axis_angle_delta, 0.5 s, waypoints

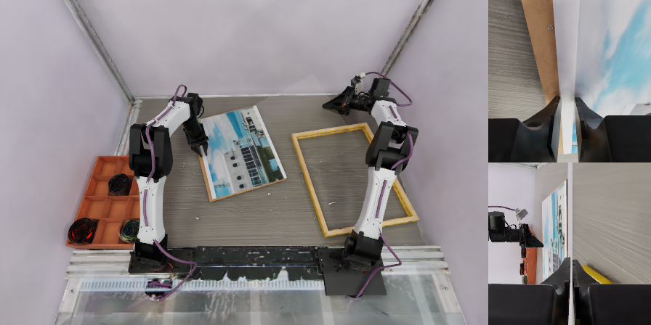R 583 -308 105, 51 81 -28, 12 -39 -91, 2. L 419 202 20, 1 -8 -100, 29 -95 8, 16. Camera -115 14 859, 50 2 -87, 0 -100 -2

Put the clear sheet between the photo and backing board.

right position: -0.4 0.0 -0.6; rotation: 0.61 0.79 0.05 1.7; gripper: 0.0
left position: 0.6 -2.4 -0.3; rotation: -0.97 0.24 0.09 1.0; gripper: 1.5
